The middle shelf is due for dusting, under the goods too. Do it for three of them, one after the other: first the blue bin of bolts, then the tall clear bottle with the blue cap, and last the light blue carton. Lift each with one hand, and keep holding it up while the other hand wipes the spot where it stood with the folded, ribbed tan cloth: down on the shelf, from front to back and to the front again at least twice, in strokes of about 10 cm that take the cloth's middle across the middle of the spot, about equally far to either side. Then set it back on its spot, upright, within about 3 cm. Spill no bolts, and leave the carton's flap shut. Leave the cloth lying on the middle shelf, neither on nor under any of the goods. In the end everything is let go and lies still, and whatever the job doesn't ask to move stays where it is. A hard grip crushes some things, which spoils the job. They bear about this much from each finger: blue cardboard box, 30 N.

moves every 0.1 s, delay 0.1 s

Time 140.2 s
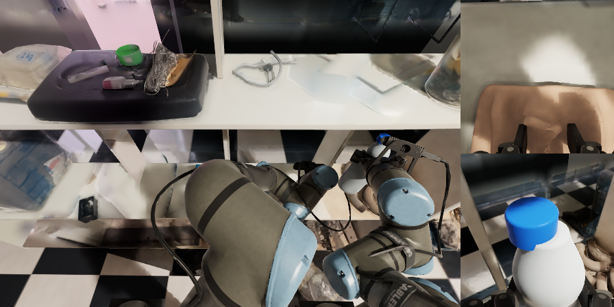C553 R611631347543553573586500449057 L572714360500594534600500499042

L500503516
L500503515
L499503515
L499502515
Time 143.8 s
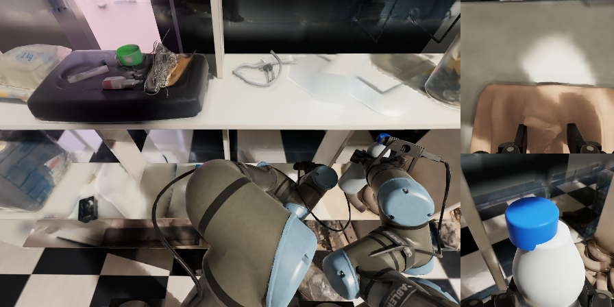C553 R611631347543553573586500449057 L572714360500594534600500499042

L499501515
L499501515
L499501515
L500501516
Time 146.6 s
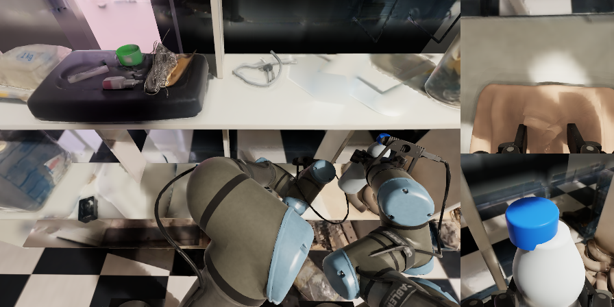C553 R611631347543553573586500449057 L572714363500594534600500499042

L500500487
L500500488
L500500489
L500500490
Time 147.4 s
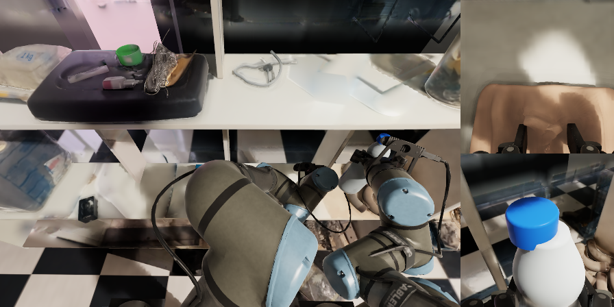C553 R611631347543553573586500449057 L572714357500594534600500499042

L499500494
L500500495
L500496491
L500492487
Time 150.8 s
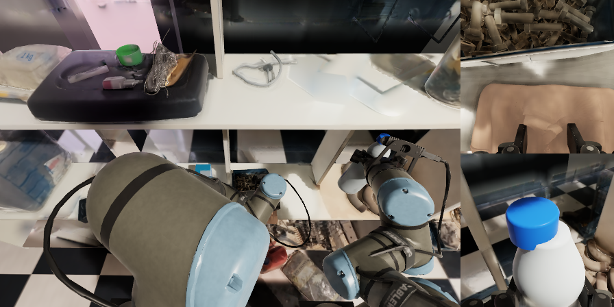C553 R611631347543553573586500449057 L530712335500599517600500499042

hold
L477500503
L428501507
L386500504
L396499497
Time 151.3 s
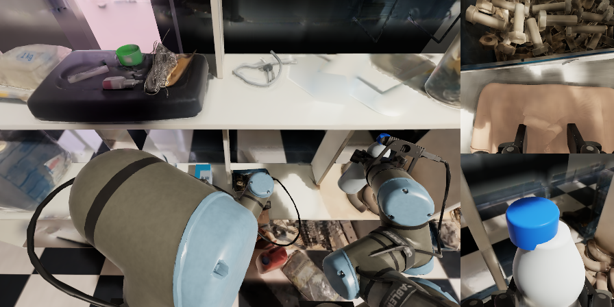C553 R611631347543553573586500449057 L509712337500599517600500499042

L446498495
L486499498
hold
hold
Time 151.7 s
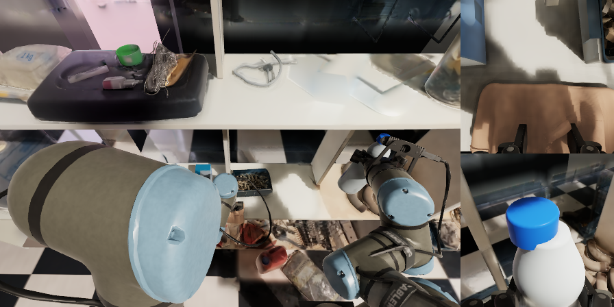C553 R611631347543553573586500449057 L495712335500599517600500499042

hold
L493500502
L474500506
L447501510
L425500510
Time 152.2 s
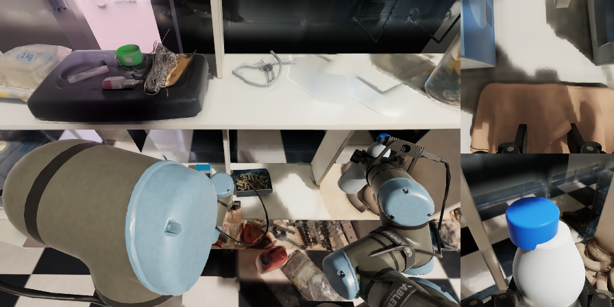C553 R611631347543553573586500449057 L487712337500599517600500499042

L414500506
L414499499
L422500494
L438499491
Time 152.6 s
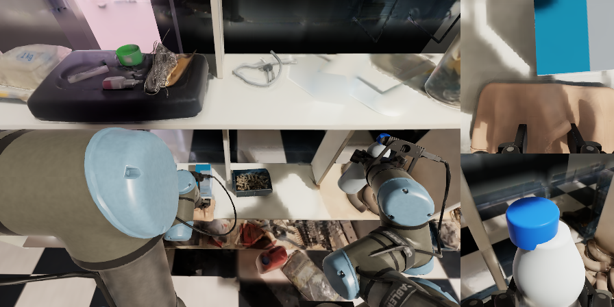C553 R611631347543553573586500449057 L456712337500599517600500499042

L460499492
L482499496
L496500499
hold
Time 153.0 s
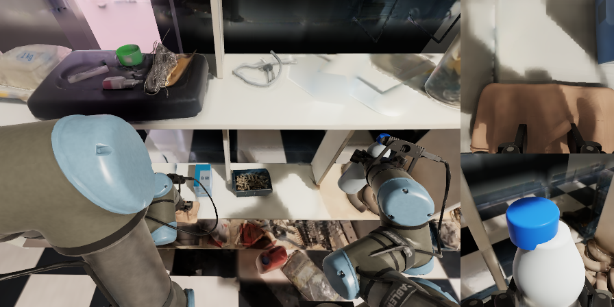C553 R611631347543553573586500449057 L446712336500599517600500499042

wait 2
L492501502502499499490
L471503506505499498490
L446505509509500498490
L430504507512500500490
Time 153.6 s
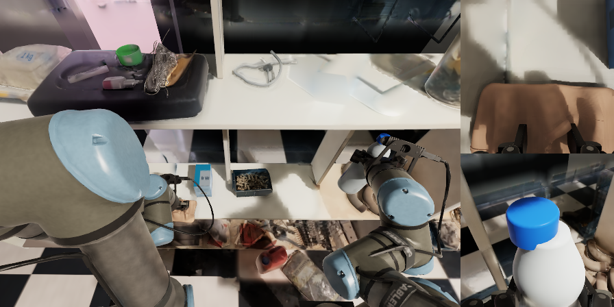C553 R611631347543553573586500449057 L437712338502597523600498500042

L432501503512500501490
L451499499509500502490
L477499499504500501490
L495500499
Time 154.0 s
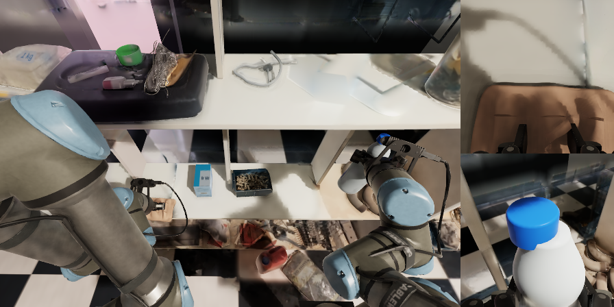C553 R611631347543553573586500449057 L418712338500594534600500499042

hold
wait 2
R497502503
R489509510
R478519520499500501490
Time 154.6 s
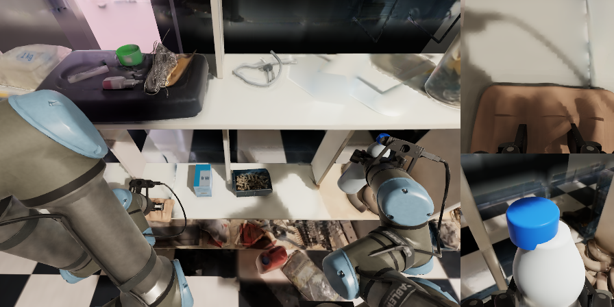C553 R610632348543553573586500449057 L418712338500594534600500500042

R467529528
R459537532499501501490
R452544532
R449548529
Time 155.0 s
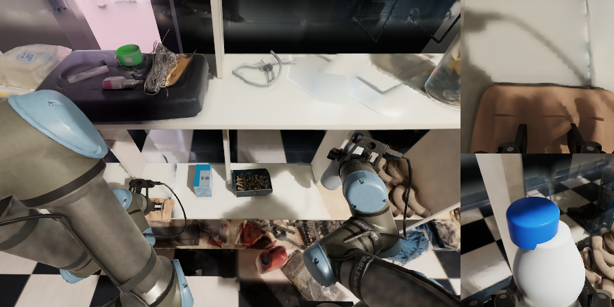C553 R596645359543554572586500449057 L418712338500594534600500500042

R449550523
R453548518
R459543512501499499490
R469534508
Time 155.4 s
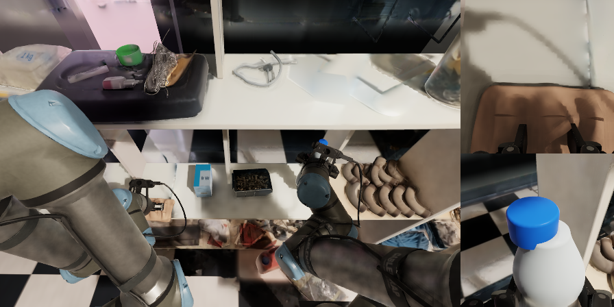C553 R578662366543554572586500449057 L418712338500594534600500500042

R480522503
R492510501
R498502501
hold
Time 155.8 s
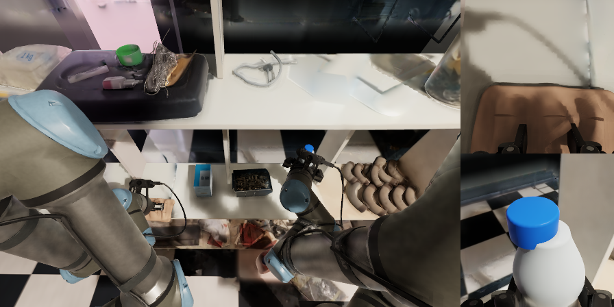C553 R573668367543553573586500450057 L418712338500594534600500500042

hold
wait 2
R500506501
R500512502
R500512502
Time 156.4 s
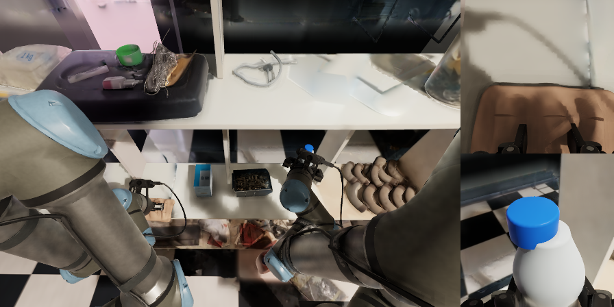C553 R573669367543553573586500450057 L418712338500594534600500500042

R500509502
R500508502
R500508502
R500507501
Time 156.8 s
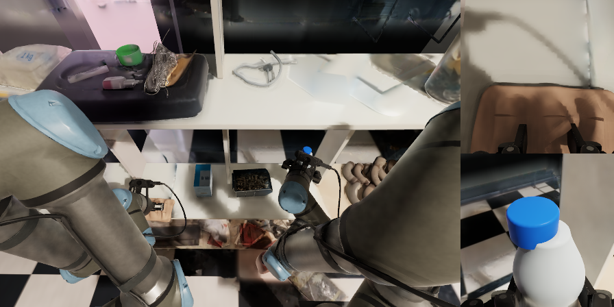C553 R574673368543553573586500450057 L418712338500594534600500500042

R500503501500500500531
R500502500500500500531
R500501500500500500531
R500501499500500500524
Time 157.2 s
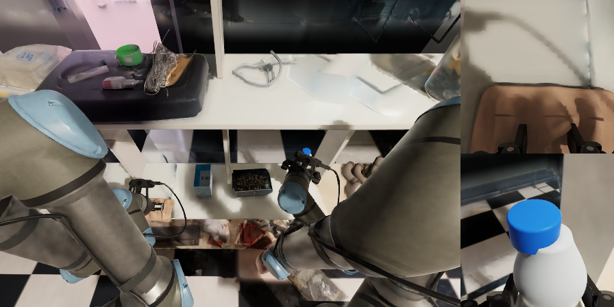C553 R573673369543553573586500450076 L418712338500594534600500500042

R500501499500500500511
hold
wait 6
R495492491
R489485481
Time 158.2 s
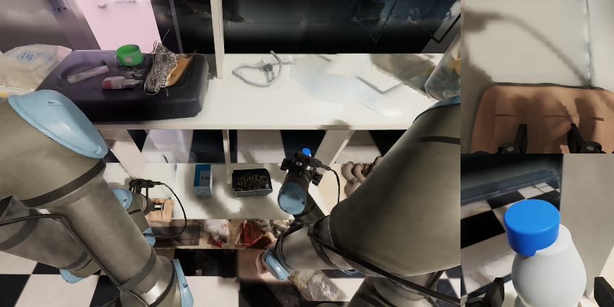C553 R573673368543553573586500449087 L418712338500594534600500500042

R482474470
R479471465
R478468463
R478470464
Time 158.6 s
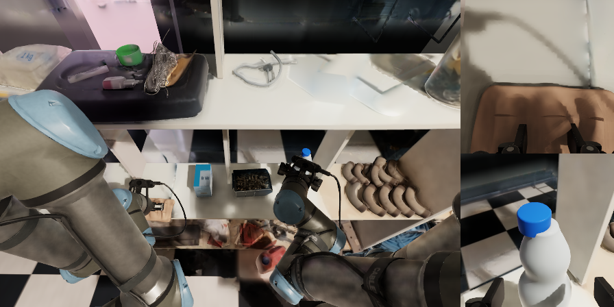C553 R566664355543553573586499450087 L418712338500594534600500500042

R486481478
R494492491
hold
hold
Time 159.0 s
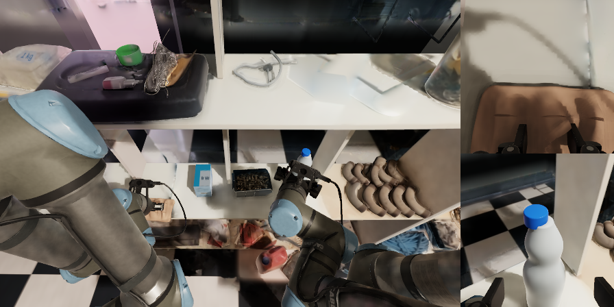C553 R563659350543553573586500450087 L418712338500594534600500500042

hold
R495500502498499500500
R479502505494496499500
R456506509489490497500
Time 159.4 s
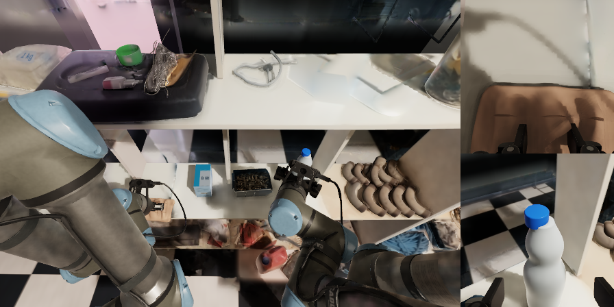C553 R561659351542555573587499451087 L418712338500594534600500500042

R433509511484485496500
R414512512480480496500
R402512510478476496500
R396513507478473496500
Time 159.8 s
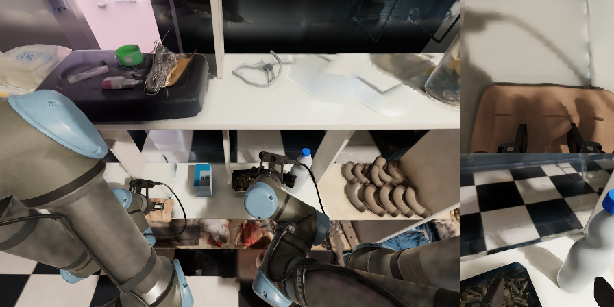C553 R532663355529569566595485474087 L418712338500594534600500500042

R396512503480472496500
R401512499482473497500
R414510496485475498500
R431507496488480499500
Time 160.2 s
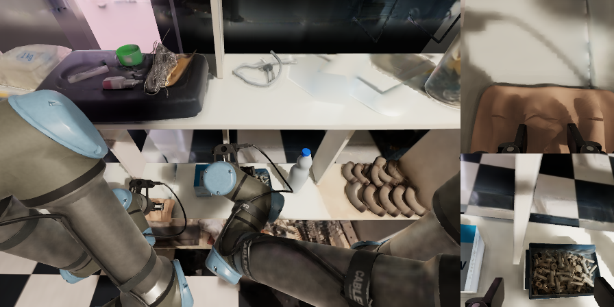C553 R496667355511583555597480512087 L418712338500594534600500500042

R457504497493487500500
R480502498497494500500
R495501498
hold
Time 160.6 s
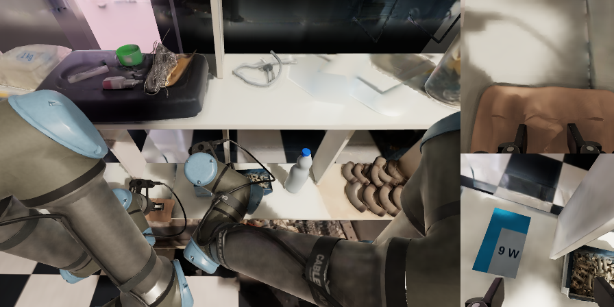C553 R486669354505586551595480524087 L418712338500594534600500500042

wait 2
R489508505496504503500
R467527516488513510500
R450546528480522516500
R455544527482521514500
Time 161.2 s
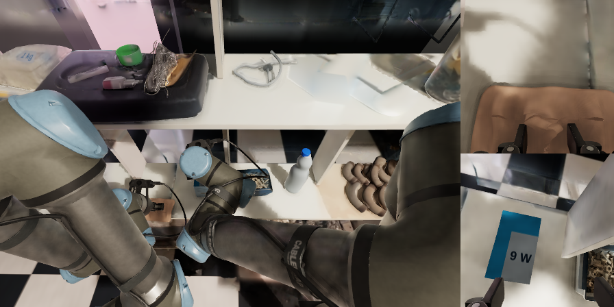C553 R476677359502592539599493513087 L418712338500594534600500500042

R477525515490511507500
R494507504497503502500
hold
hold
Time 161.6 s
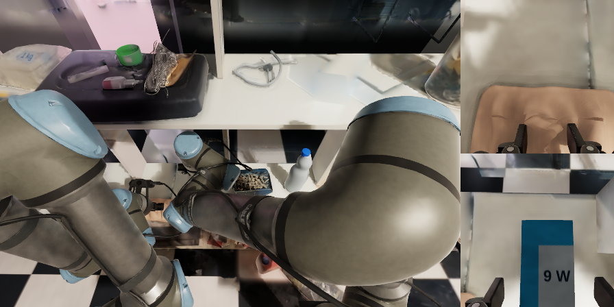C553 R470683363499595531600500503087 L418712338500594534600500500042

hold
hold
R501505503
R500511504
R500513504
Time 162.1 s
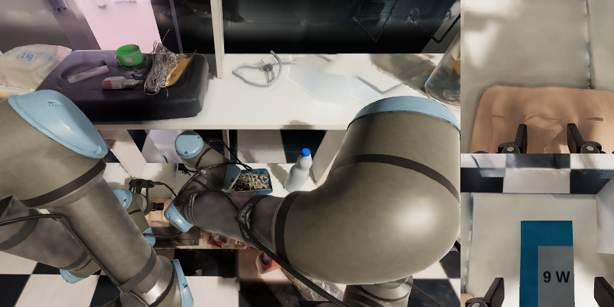C553 R470684363499595531600500503087 L418712338500594534600500500042

R500513504
R500514505
R500516505500501500500
R500516505
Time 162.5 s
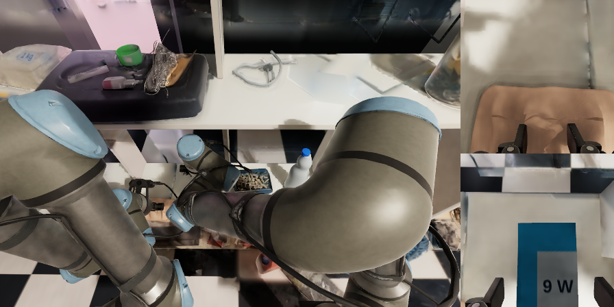C553 R470690365499595531600500503087 L418712338500594534600500500042

R500512504
R500512504
R500513504
R500513504
